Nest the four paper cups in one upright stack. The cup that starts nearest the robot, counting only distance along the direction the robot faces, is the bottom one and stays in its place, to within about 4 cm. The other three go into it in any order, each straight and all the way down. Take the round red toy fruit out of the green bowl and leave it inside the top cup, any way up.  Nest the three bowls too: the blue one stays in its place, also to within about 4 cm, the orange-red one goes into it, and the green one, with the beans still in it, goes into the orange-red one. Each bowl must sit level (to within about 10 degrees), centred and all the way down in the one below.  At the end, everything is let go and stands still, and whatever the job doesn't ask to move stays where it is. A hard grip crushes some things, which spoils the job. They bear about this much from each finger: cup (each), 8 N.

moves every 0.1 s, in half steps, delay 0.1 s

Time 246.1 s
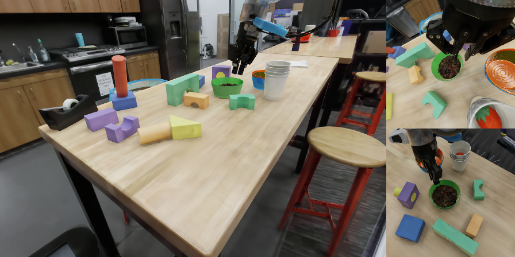C529 R539549439477596487418473449029e576441338

R506500486500502494500
R505500488
R505500490
R503500495
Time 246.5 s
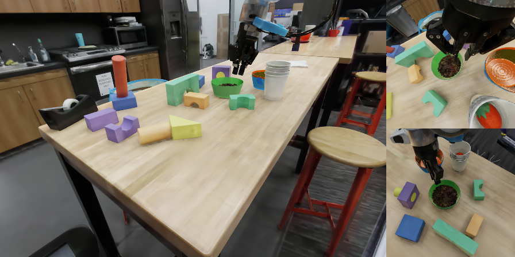C529 R540549438478597487418475449029e576440337

R504500499
R504500502
hold
hold
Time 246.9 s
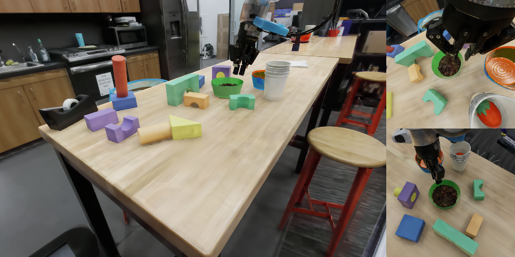C529 R540549437479597487417475450029e576440336

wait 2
R499514501
R500526503
R500534503
R498536504
